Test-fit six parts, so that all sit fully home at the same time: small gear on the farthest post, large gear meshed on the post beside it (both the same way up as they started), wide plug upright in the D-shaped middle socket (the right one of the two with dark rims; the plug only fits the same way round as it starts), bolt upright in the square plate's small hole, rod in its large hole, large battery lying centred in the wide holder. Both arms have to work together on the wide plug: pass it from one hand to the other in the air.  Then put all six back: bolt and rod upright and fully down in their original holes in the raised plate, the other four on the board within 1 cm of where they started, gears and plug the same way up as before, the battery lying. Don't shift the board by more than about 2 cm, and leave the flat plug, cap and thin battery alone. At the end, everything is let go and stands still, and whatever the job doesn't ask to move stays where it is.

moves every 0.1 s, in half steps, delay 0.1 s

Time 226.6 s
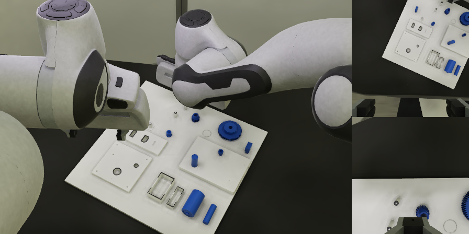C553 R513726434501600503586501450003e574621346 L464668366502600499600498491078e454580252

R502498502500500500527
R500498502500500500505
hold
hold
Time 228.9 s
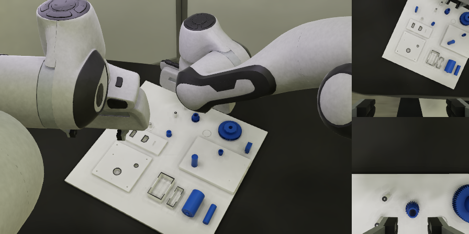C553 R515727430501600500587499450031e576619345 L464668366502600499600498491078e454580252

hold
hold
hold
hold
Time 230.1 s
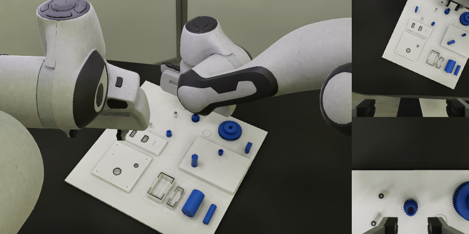C553 R515729429500600499587500450031e577620346 L464668366502600499600498491078e454580252

R499538508
R497536510
R497534512
R497532512
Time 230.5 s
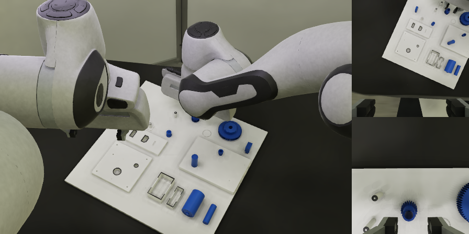C553 R516732428499600498587500450031e577621346 L464668366502600499600498491078e454580252

R498526514
R496522515
R496518515
R496516515
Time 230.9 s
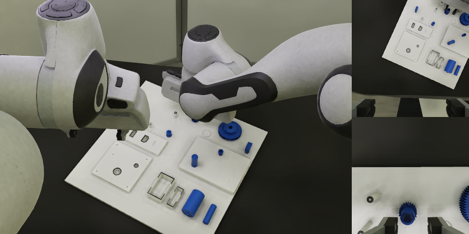C553 R516734428499600498587500450031e577622347 L464668366502600499600498491078e454580252

R496516517
R496516517
R496514515
R495512511
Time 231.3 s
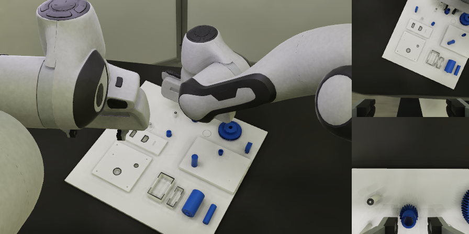C553 R516735429500600499587500451031e576623347 L464668366502600499600498491078e454580252

R497506506
hold
hold
R502496500
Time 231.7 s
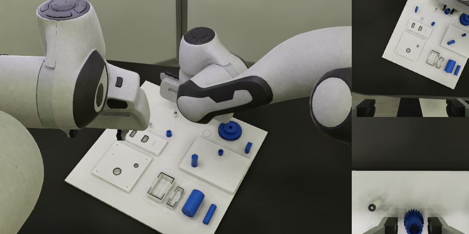C553 R515737430500600500587500451031e575625348 L464668366502600499600498491078e454580252

R502496498
R502498496
R502498496
R502498496
R502498496
R502498496
R502498496
R502498496498500500468
R502498496498500500468
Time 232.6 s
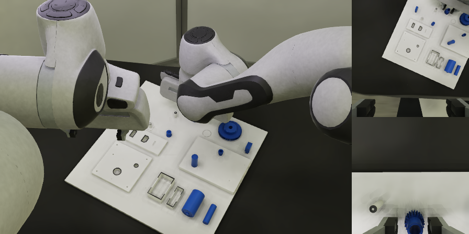C553 R515736430500600500587500450024e575625348 L464668366502600499600498491078e454580252

R502498496498500500482
R502498496498500500485
R502498496498500500485
R502498496498500500485
R502498496
R502498496
R502498496
R502498496
R502498498
hold
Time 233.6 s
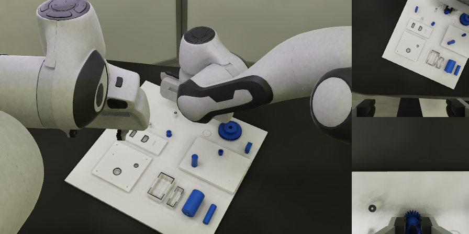C553 R515736430500600500587500450014e575625348 L464668366502600499600498491078e454580252

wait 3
R500486500
R500474500
R496458504
R495448509
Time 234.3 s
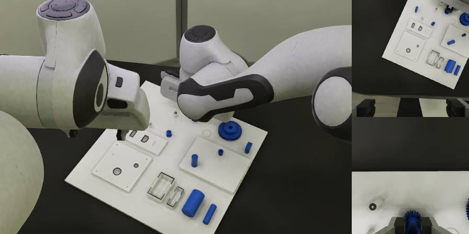C553 R515735430500600499587499450014e576624347 L464668366502600499600498491078e454580252

R486454522
R479466532
R474482541
R472492543
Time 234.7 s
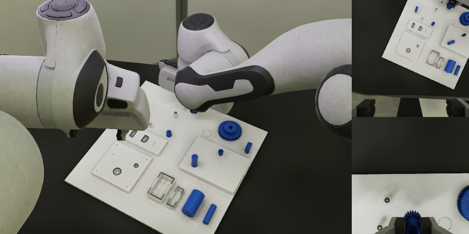C553 R514728432501600499586499450014e575621346 L464668366502600499600498491078e454580252

R472502539
R474516535
R477526533
R479532532
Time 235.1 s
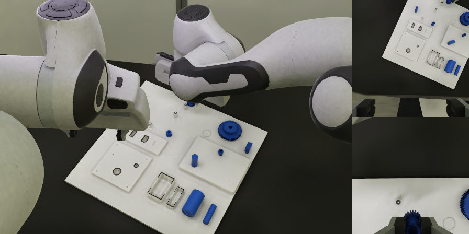C553 R512725435501600500587499450014e574623347 L464668366502600499600498491078e454580252

R481532532
R481532532
R483530530
R485524528
